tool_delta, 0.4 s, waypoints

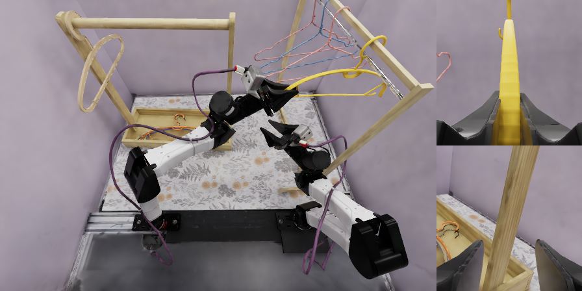R 168 545 411, -67 -39 63, 74 -21 64, 39. L 198 364 398, 85 -49 20, 22 -1 -98, 12. Camera 850, -2 86 52, 100 2 0

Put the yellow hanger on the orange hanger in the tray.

R500500500499499501499 L520501498500494502488
